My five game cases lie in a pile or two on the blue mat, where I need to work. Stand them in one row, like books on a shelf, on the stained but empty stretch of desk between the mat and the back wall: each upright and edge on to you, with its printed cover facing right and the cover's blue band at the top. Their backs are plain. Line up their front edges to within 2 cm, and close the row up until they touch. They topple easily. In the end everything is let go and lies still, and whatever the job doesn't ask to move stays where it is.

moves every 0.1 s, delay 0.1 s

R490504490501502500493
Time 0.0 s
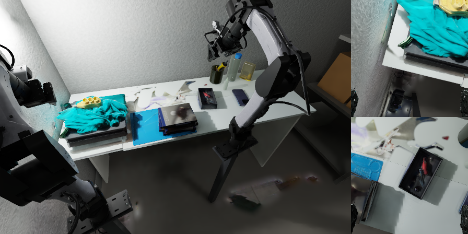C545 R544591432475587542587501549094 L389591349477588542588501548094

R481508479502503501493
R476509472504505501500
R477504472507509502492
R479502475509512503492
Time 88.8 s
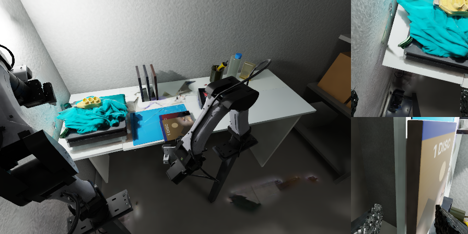C545 R503660368478550584487414549049 L389591349477588542588501548094

R487502514
R480503519
R474504519
R470504516499496503500
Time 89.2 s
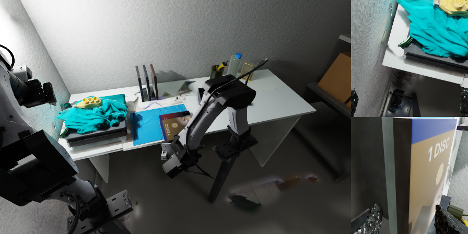C545 R501660373483550585486414548049 L389591349477588542588501548094

R468504516499496504500
R474495510499496504500
R480486505499496505500
R484473500499496505479
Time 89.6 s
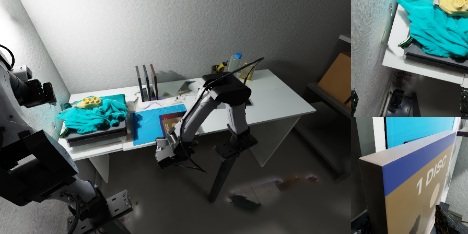C545 R496662379484551585483414548049 L389591349477588542588501548094

R485462499498497507479
R485453501499498507472
R487449503499498506482
R489455502500498504479
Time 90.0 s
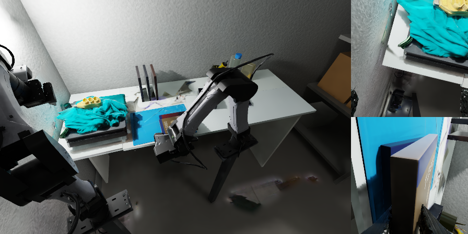C545 R494653380481550585486413548019 L389591349477588542588501548094

R494468498497498502485
R495467498498502508487
R494459499499506517487
R493451501499509526487
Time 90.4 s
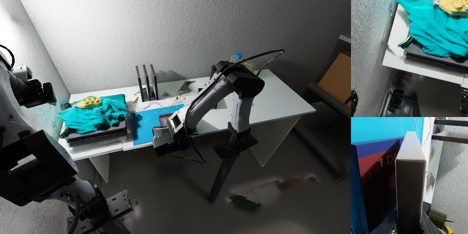C545 R494645381481549585486413547014 L389591349477588542588501548094

R493448504501511531490
R496451510503511533490
R497456515503511534490
R499463522503510535490
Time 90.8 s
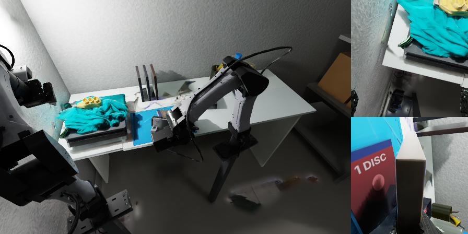C545 R493635382480544587510412547014 L389591349477588542588501548094

R500468527503509536490
R501475529504508536490
R497478528504508538490
R493477526504507539490
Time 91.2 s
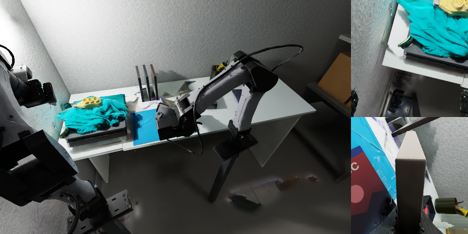C545 R497630391480537591535417542014 L389591349477588542588501548094

R492476526504507540490
R490475527504506541490
R489474529505506541490
R485473530505505542490
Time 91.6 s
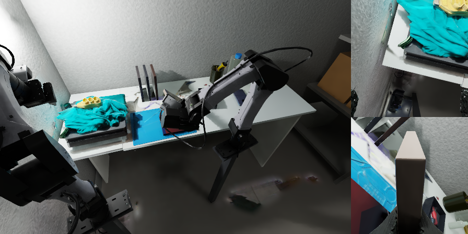C545 R500630400479530593558428537014 L389591349477588542588501548094

R483470530505504543490
R480467531505503545490
R480466532505502547490
R479467534504500548490
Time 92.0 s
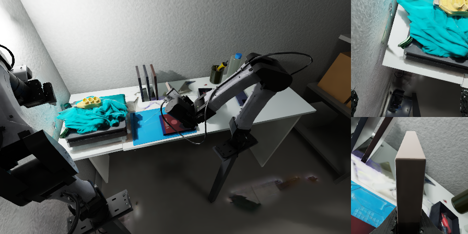C545 R500630410479521596577443529014 L389591349477588542588501548094

R478470535504498548490
R477471534505497547490
R476468532506495548490
R475469533507494543490
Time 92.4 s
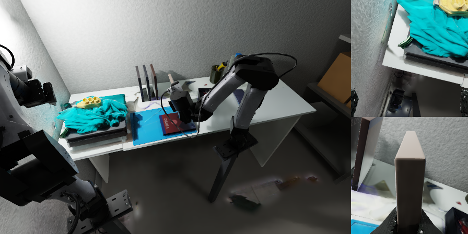C545 R499631423482513597592466522014 L389591349477588542588501548094

R476472536507493537490
R476471531507493532490
R470469531507492528490
R465469533508491526490
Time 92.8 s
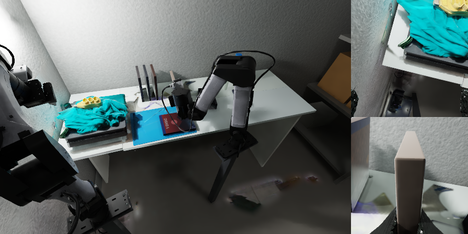C545 R498634434483510598597481518014 L389591349477588542588501548094

R464473537507491522490
R463477537507491520490
R462476534508491518490
R461476530508491518490
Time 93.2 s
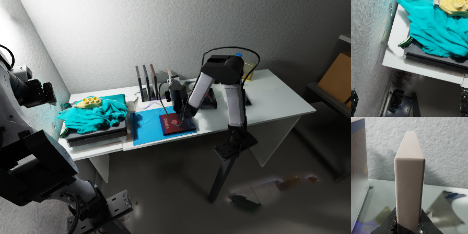C545 R493637446483509598598488518014 L389591349477588542588501548094

R468476519508491516490
R472478515507491514490
R474481513507491512490
R473483515507491512490
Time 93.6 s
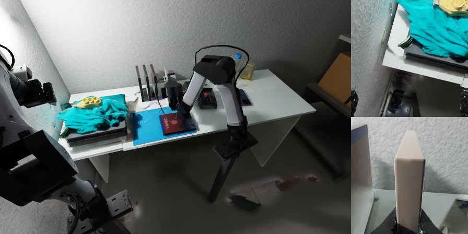C545 R487637453482507598598492518014 L389591349477588542588501548094

R475484513506492511490
R477484510506492510490
R479487506505492509490
R480489503505492508490
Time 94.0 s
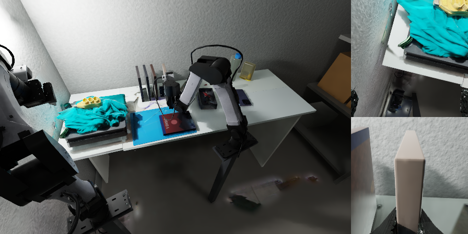C545 R484638457482505598598495519014 L389591349477588542588501548094

R481492502505492508490
R481494501505492507490
R482495501504492507490
R483495500504492506490
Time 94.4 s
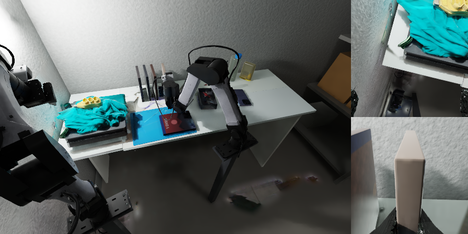C545 R483639458481503598598497519014 L389591349477588542588501548094

R484494499503492505490
R485494499503492505490
R485493499503492504490
R485493499503492504490
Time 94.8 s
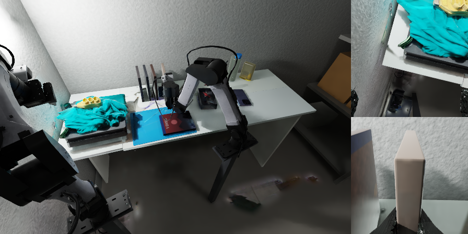C545 R483639459481503598598498519014 L389591349477588542588501548094

R485493499503492504490
R486493499502493504490
R488494498502494504490
R492494498502496503490
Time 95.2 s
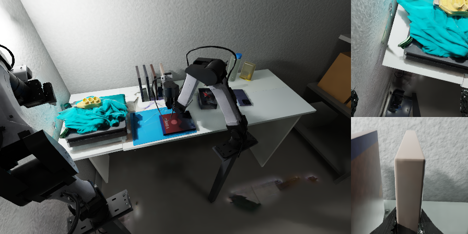C545 R481639459478502598598498522014 L389591349477588542588501548094

R494494499502497503490
R494494499501497503490
R495494499501498503490
R497494499
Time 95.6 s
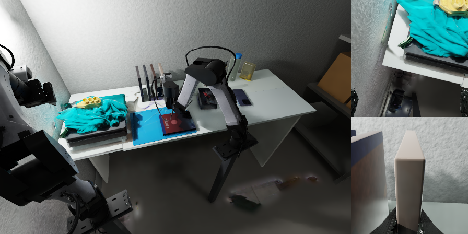C545 R480639458476501597597499524014 L389591349477588542588501548094

R499494500
R500494501
R501495501
R501495501
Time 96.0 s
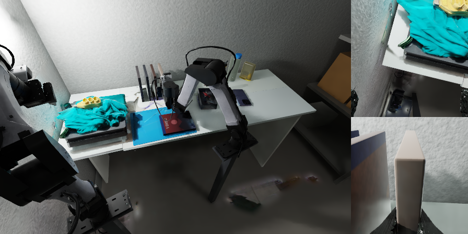C545 R479639458474501597597500526014 L389591349477588542588501548094

R501495501
R501495501
R501495501
R501496500
R501496500
R501496500
R501497500
R501497500
R501498500501500500525
R501500500501500500525
R501499493501500500520
R502499486
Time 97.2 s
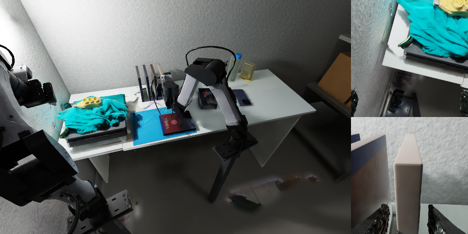C545 R479638458474500597597501526037 L389591349477588542588501548094

R506498476
R510497465
R515493457
R518485455
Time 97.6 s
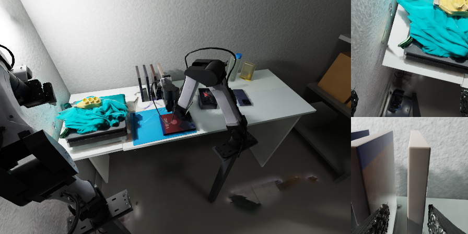C545 R479639452472501596596500528037 L389591349477588542588501548094

R517485467501503501500
R520489468494504499500
R524494466487504496500
R524498465484503493500
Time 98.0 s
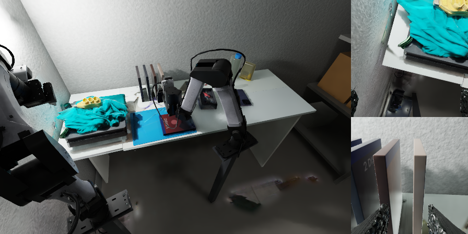C545 R481633441472501596596503528037 L389591349477588542588501548094

R525506461481503490505
R528521460478503485500
R530530463478503482500
R533528462478503481500
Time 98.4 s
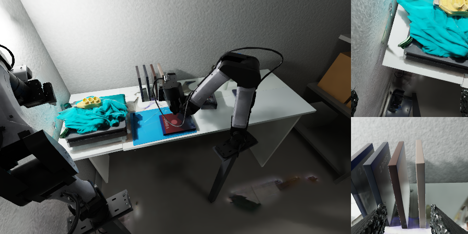C545 R483626429469515594595511529041 L389591349477588542588501548094

R535524461477504481500
R532517464480504483500
R534513461480504484500
R538515460479503483500
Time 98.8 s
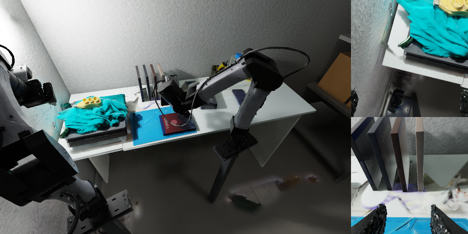C545 R487627417470536589596509528041 L389591349477588542588501548094

R537515462481502483500
R539512460480502484506
R539511461480502484506
R538508463481502485500
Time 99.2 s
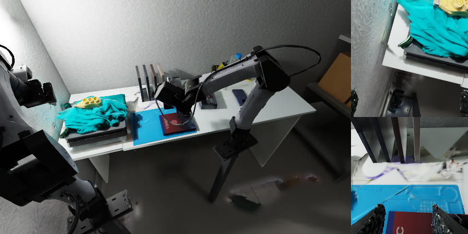C545 R491628406473554580596508527045 L389591349477588542588501548094

R535507475487502487500
R534506479489502487500
R532505481491501487500
R527502481491500489500
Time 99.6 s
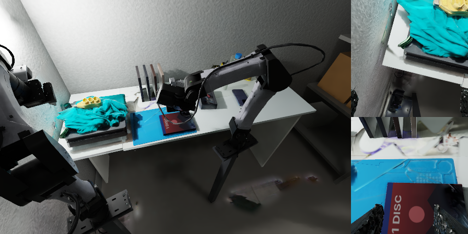C545 R495629397477566571597507525047 L389591349477588542588501548094

R526501483492500490500
R526501487494501490500
R524501488495500490500
R523500489496500491500
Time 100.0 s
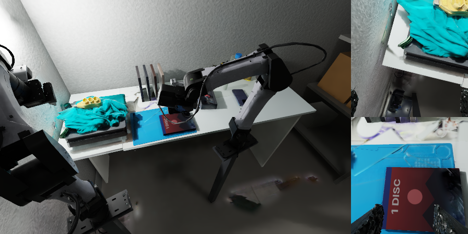C545 R497629393478572566597507525047 L389591349477588542588501548094

R523500490496500491500
R523499490496500491500
R522499493498500491500
R521499496499500492500
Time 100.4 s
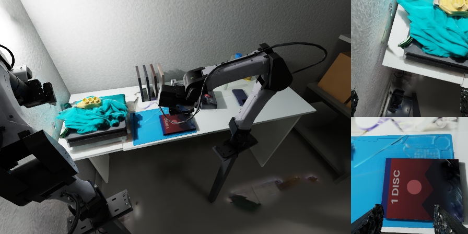C545 R498629390479576562597507524047 L389591349477588542588501548094

R520500498500500492500
R519500499501499492500
R519499500501499492500
R519499500501499492500
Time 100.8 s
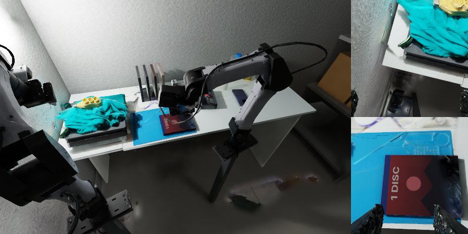C545 R499629389480577561597506524047 L389591349477588542588501548094

R517499500501500493500
R514500500501500493500
R510501501501500495500
R506501501501500497500
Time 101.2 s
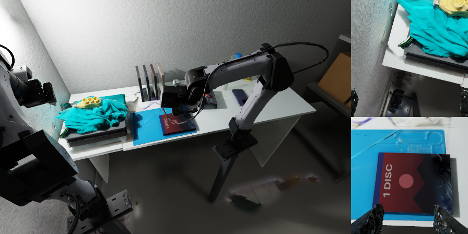C545 R502629388483577561597502525047 L389591349477588542588501548094

R503500501
hold
hold
hold
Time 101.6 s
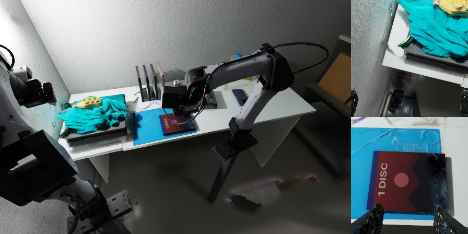C545 R503629388485578561597500525047 L389591349477588542588501548094

hold
R497509513496500499500
R494518525492500498500
R490526533489500497500
R489524522490497498500
R484528519489494498500
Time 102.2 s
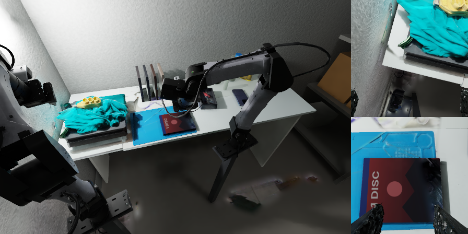C545 R504631397489581558598499519047 L389591349477588542588501548094

R483534522487494497500
R482540530485495496500
R485533521488495498500
R481530519488493499500
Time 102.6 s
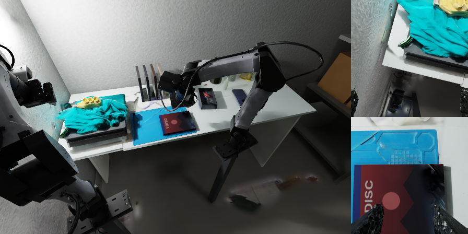C545 R503638405493587549598497519047 L389591349477588542588501548094

R479528523487494501500
R478533531485495500500
R479524525489496502500
R476521524490494503500
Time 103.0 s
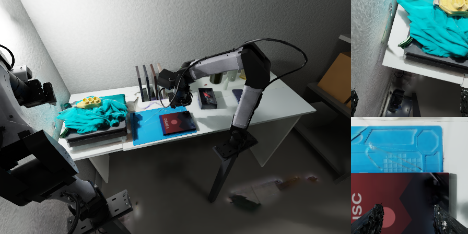C545 R502647413498592538598494520047 L389591349477588542588501548094

R476521524489494503500
R476525528488495503500
R482523525490497503500
R484523516492496503500
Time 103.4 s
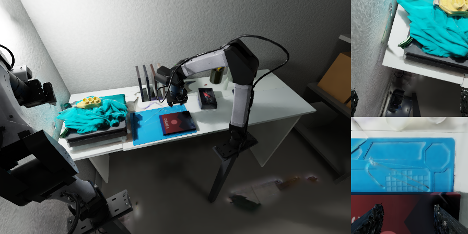C545 R498653421499596528598495521047 L389591349477588542588501548094

R484521511494496504500
R484522510495496504500
R487519510496497504500
R487517509498498504500
